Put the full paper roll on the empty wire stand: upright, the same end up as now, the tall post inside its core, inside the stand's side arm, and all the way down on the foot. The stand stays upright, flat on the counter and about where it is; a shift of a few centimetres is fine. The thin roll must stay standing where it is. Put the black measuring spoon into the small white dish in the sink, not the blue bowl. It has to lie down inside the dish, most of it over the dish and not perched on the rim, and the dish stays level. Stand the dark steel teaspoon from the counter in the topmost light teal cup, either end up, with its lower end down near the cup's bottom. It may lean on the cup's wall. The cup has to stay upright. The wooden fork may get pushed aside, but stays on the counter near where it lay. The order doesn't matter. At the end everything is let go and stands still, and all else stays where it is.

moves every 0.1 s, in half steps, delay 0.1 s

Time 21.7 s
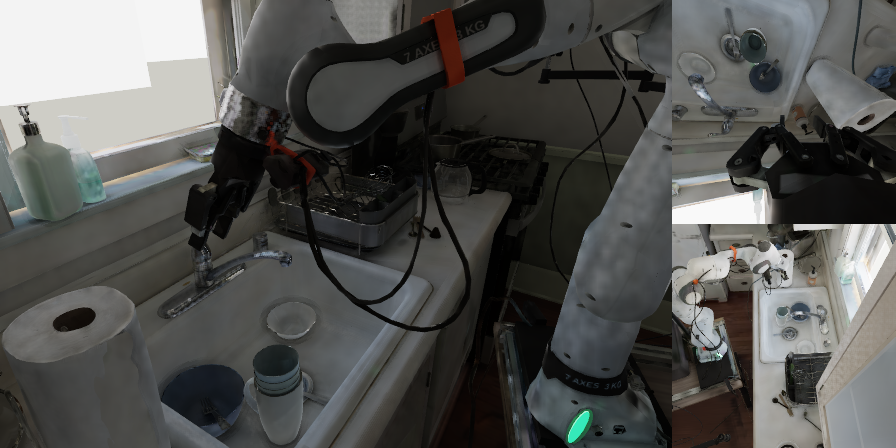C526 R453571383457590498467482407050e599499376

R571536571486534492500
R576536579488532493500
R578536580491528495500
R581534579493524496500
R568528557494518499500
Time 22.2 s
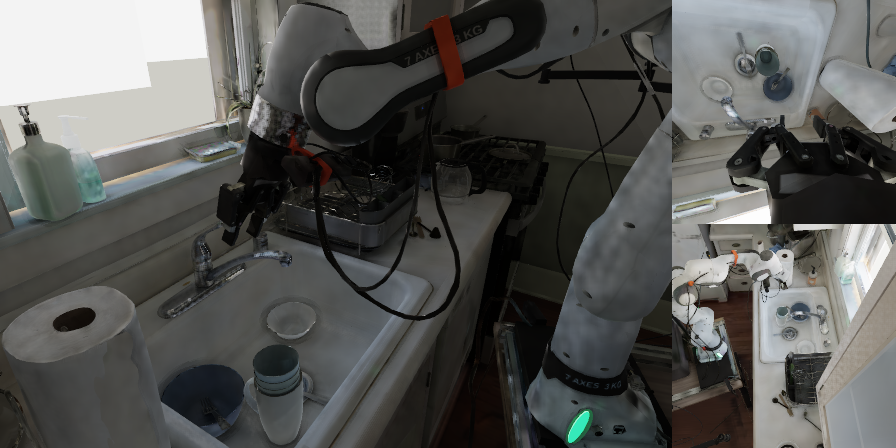C526 R462577396462593499451479415050e603499375

R569526556496514500500
R573526558497510501500
R578528568499510502500
R569524560499508502500
R570522561500508504500
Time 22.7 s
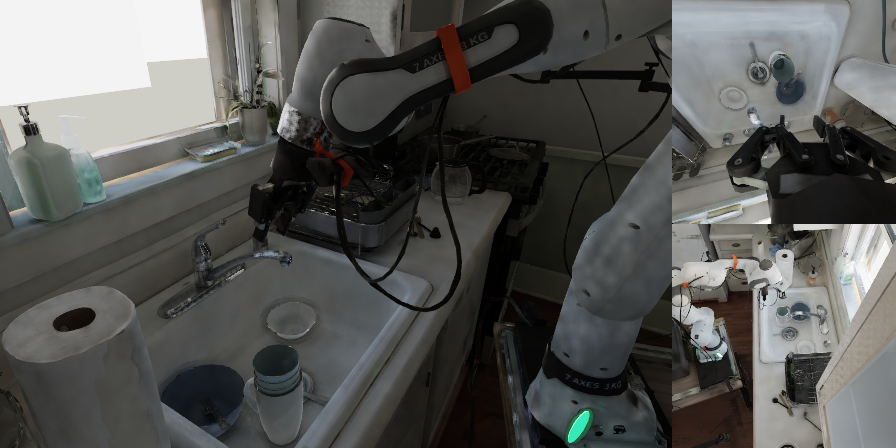C526 R472582407465594500444479420050e608499373

R572524562500508504500
R577526570500510504500
R565522558500508504500
R566522561501510505500
R568522562501510505500
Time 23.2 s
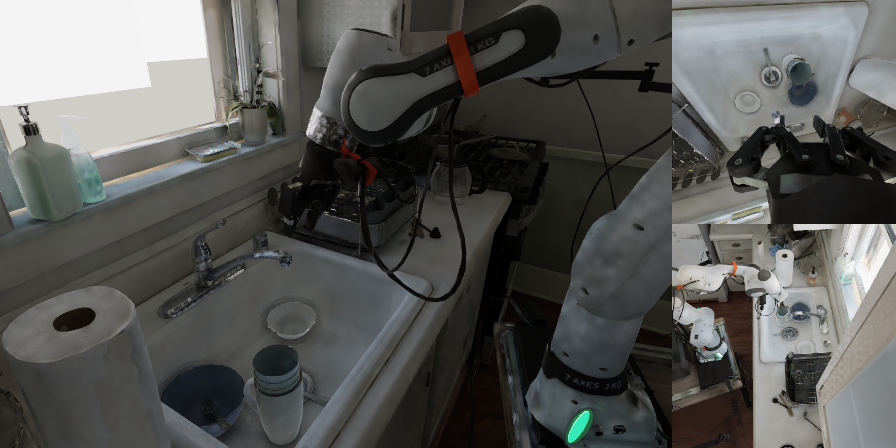C526 R483585418466594501440479423050e612499371

R574526571501510505500
R563522559501508505500
R563522562501508505500
R565522563501508505500
R571526568500510507500
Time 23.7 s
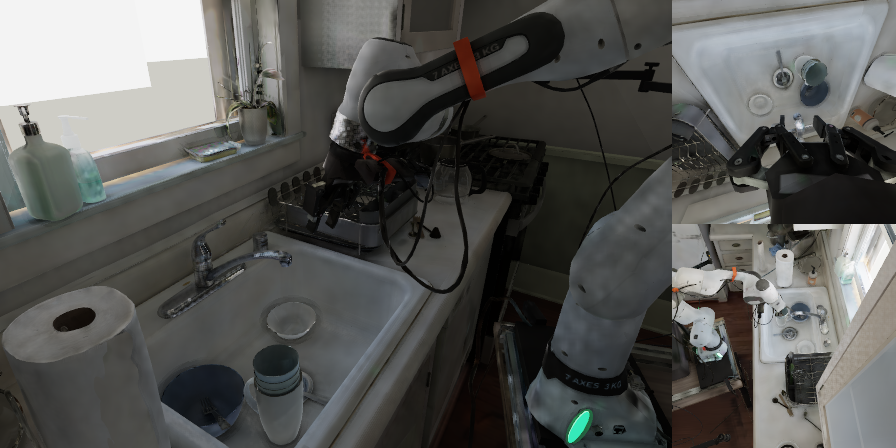C526 R493589428467595503436480426050e616499370

R561522558500508507500
R564522560500510507500
R565524563503510507500
R571526568503510507500
R561522558503508507500
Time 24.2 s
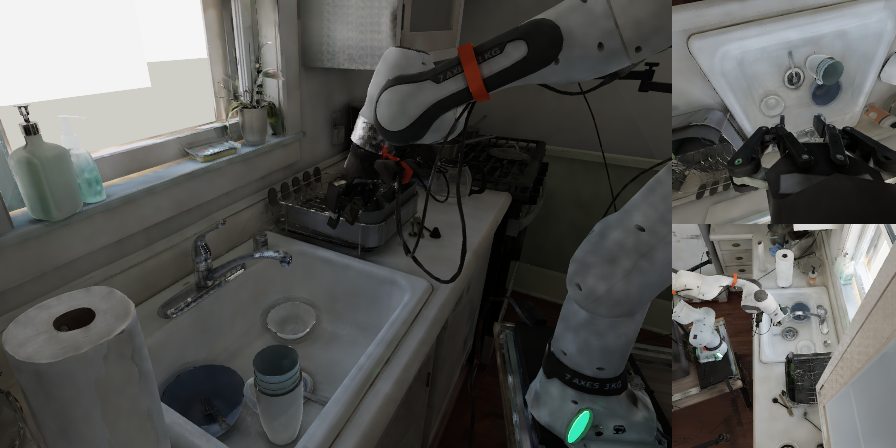C526 R503593439468595504432480429050e617500369

R563522559501508505500
R564522560501508505500
R572524567502510504500
R561522558504508505500
R563524559504508505500
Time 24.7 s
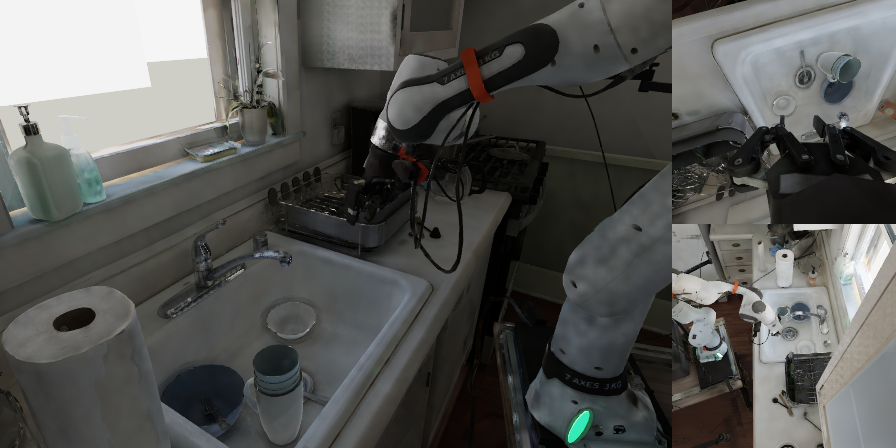C526 R514596450468595504429479433050e618500370

R565526563505508503500
R573530570505510503500
R562526561503508502500
R562528563503508502500
R565530567504508500500
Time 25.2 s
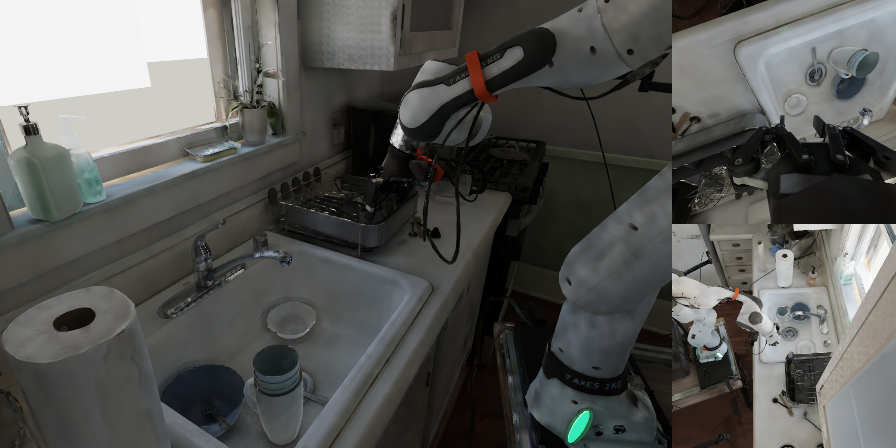C526 R524599460468594506426479436050e618499371

R569534575504510500500
R562532563504508500500
R563532566505508499500
R565532567505508499500
R571532576505508499500
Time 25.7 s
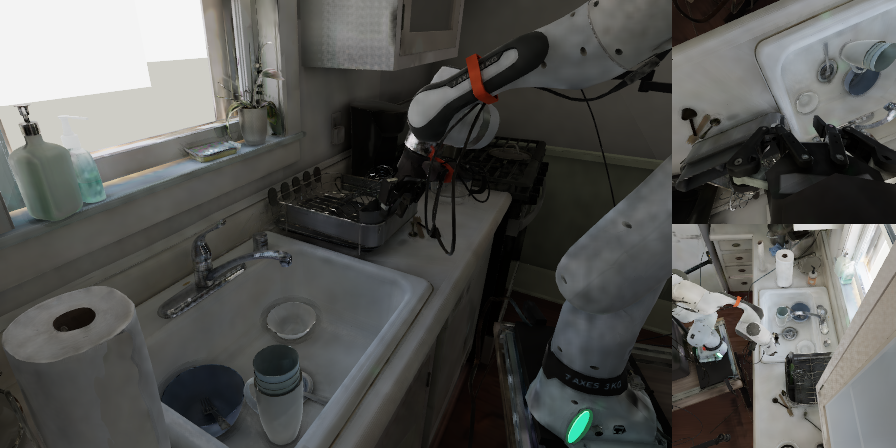C526 R534603471468595507423479440050e616499374

R561528565504506500500
R561526569503506499500
R562526572504508498500
R565528581505508499500
R556524569505508499500
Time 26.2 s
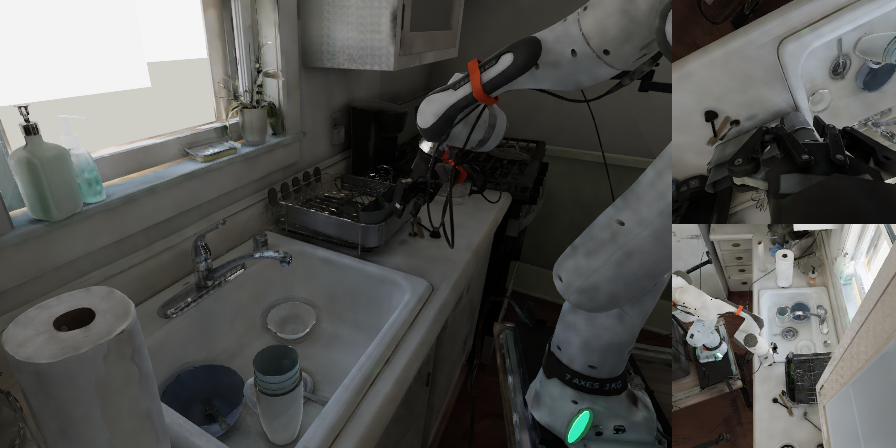C526 R545607481469595509420479444050e614498379

R560526571504508498500
R562526575504508498500
R568528581504508498500
R558526570503506499500
R560528571503506499500
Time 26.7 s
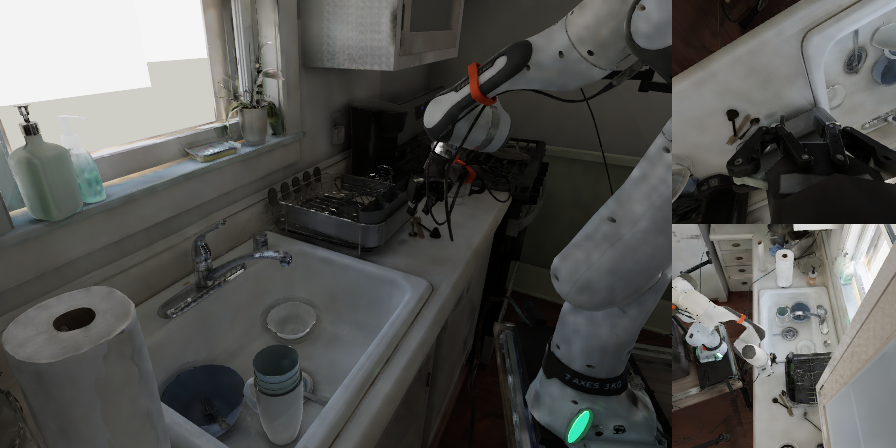C526 R555611492471595510417480448050e612498385

R560528574504508500500
R565528581504510500500
R555524568503508502500
R555526571503508502500
R556528574503510502500
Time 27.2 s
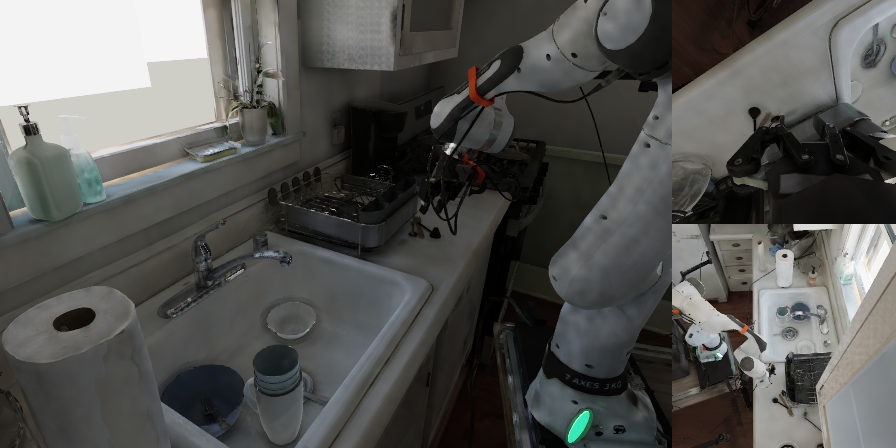C526 R566615503473596512415482451050e609498393

R561530581503510502500
R554526570503508502500
R548534576503510502500
R540540578503510502500
R536542580503510502500
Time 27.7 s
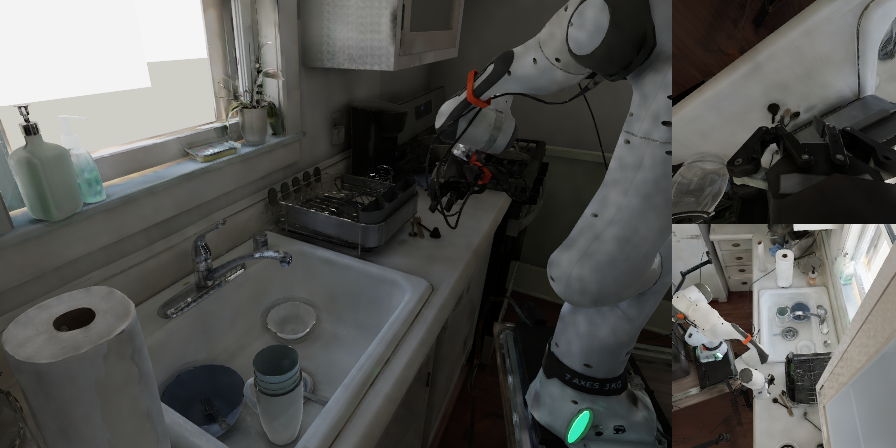C526 R575619514474596513412482455050e606500402

R532540571503508502500
R525540564503508502500
R517536557503508502500
R514532550503506502500
R513528545506506501500
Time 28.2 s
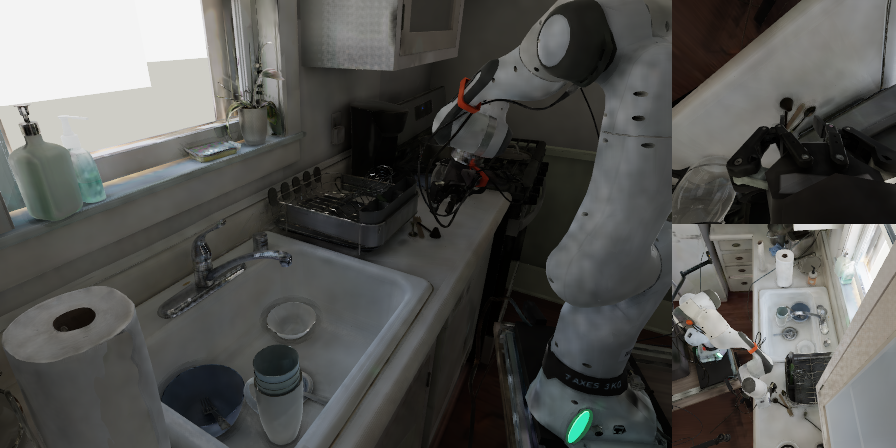C526 R578625523475596513411482459050e601503412

R511524539506506501500
R512522535505506503500
R511518532505506503500
R512518531505504503500
R512518531505504503500
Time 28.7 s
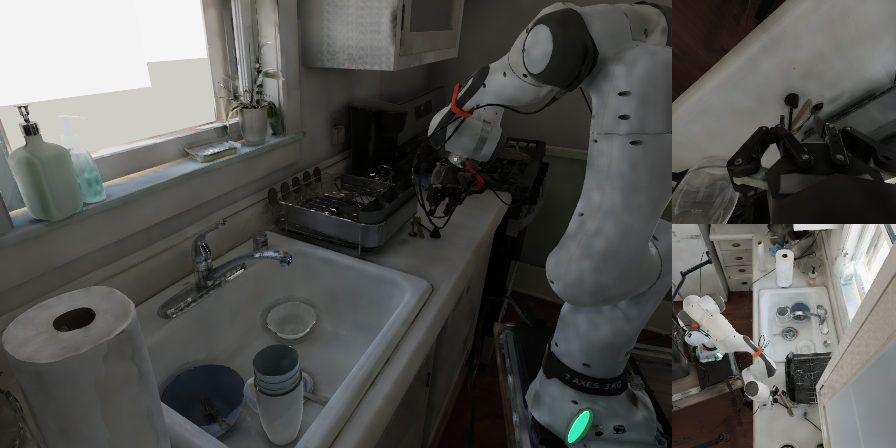C526 R578629527476596513410483460050e599506417

R511516528505504503500
R512512523505504503500
R510508518505504503500
R510506515505504503500
R511504513505504503500
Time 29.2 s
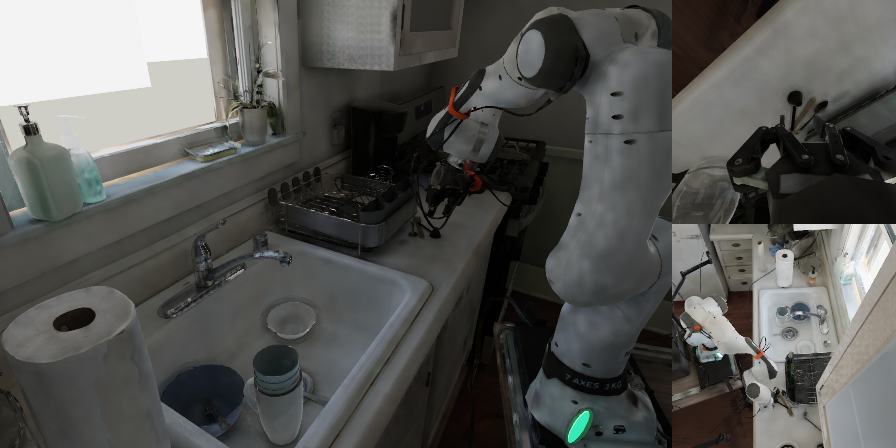C526 R578630530477596513410483461050e598507420

R511504513505504503500
R508504510505502503500
R506504506
R502504501
hold
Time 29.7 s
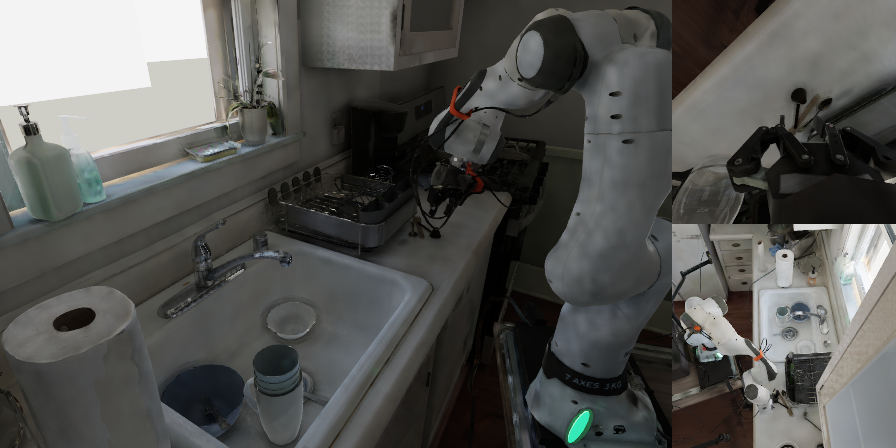C526 R580631531475596516409483462050e598507420

hold
R498500496
hold
R502500497
R502500497
R502500497
R502500497
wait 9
R487518506500502500490
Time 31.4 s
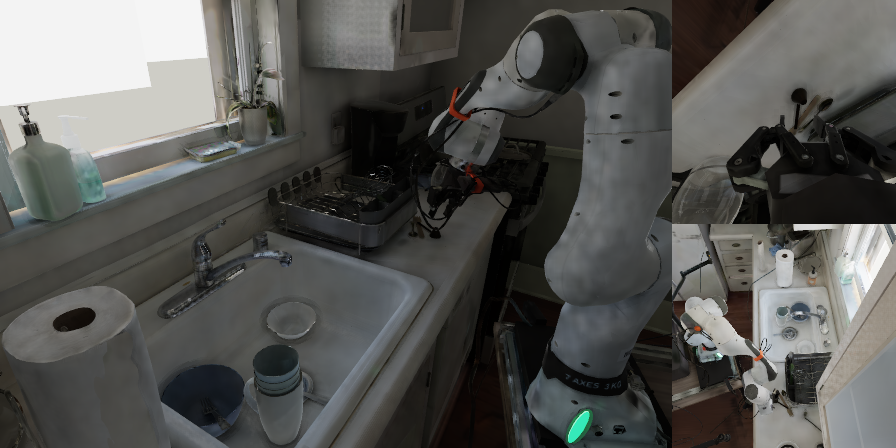C526 R580631531475596516409483461050e598508421

R477536512500502500490
R469548516500502500492
R467556520
R470554522
R477548523
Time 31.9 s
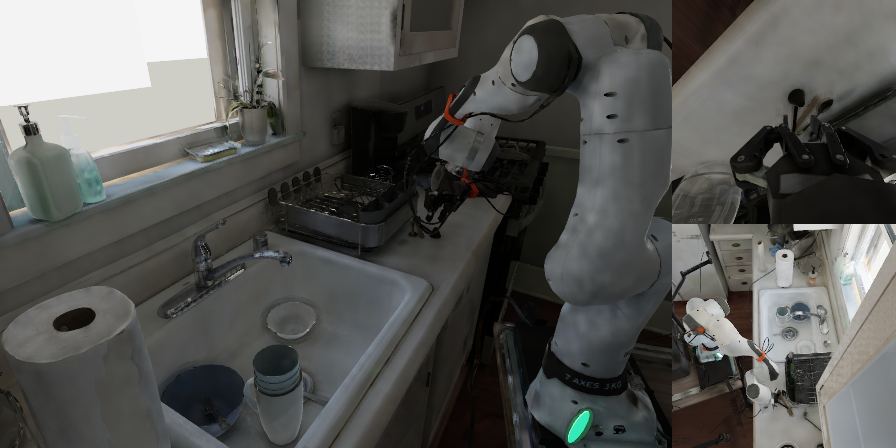C526 R577636531475595516409482463040e597509423

R482538526
R486532527
R488528528
R489528526
R487528525
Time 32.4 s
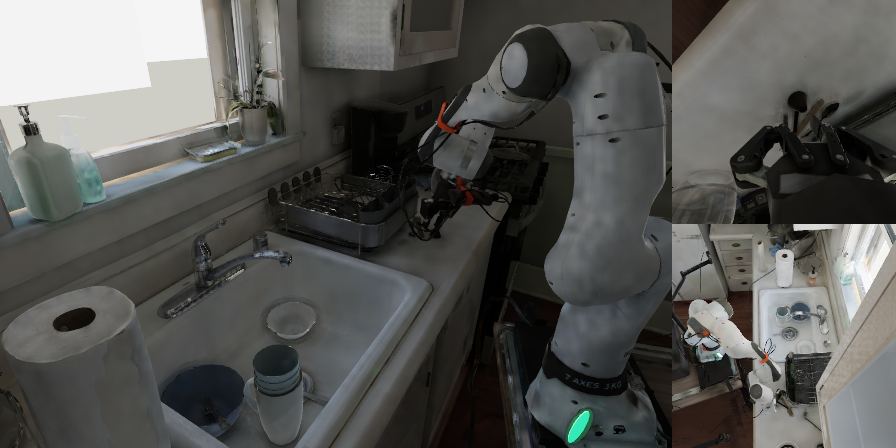C526 R575641532475596516409483463040e595511427

R488528523
R489522522
R492518521
R492512521
R493512519
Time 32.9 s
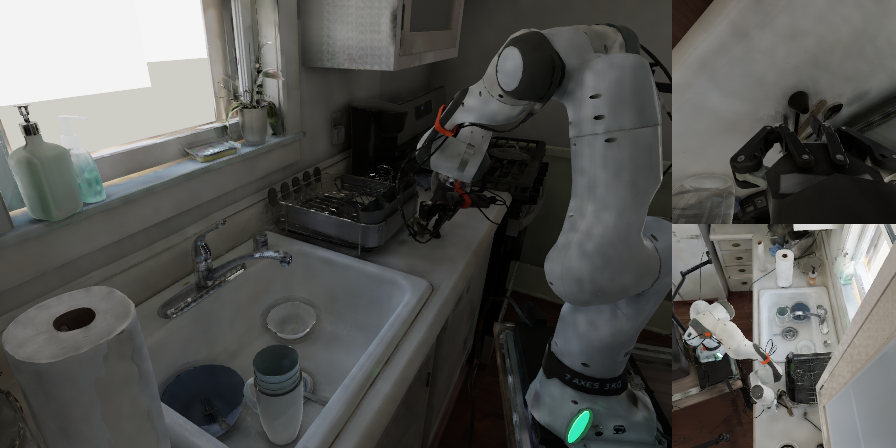C526 R574643533475596516409483463040e594513428

R493512519
R493512519
R495514516
R497514510
R498514503
R500500500500500500500
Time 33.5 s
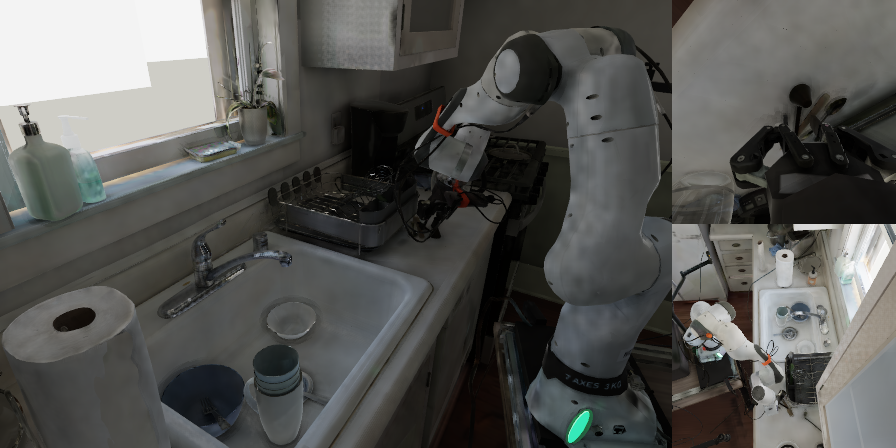C526 R573643536475595517409483462040e594514430

R500500500
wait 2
R501502498
R499504497
R500504496500500500460
R500504496500500500460
R500504496500500500462
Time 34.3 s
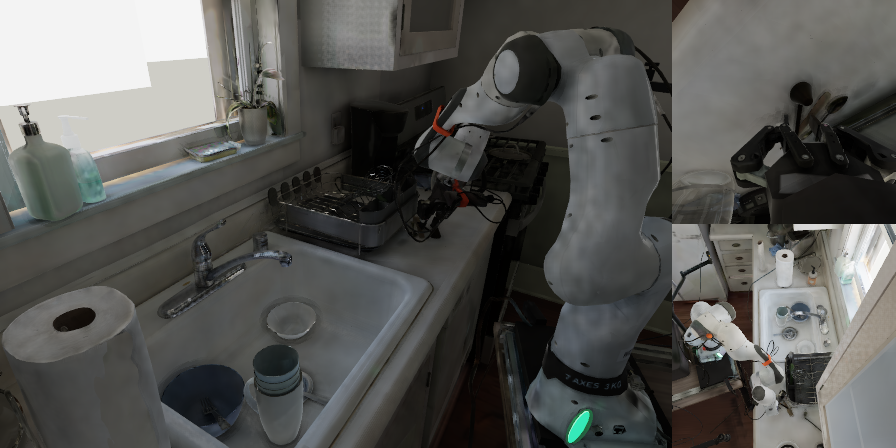C526 R573643536475595518409483463033e593514430

R499504495500500500472
R497504493498500499482
R497504493498500499491
R497502493498500499493
R499502495498500499493
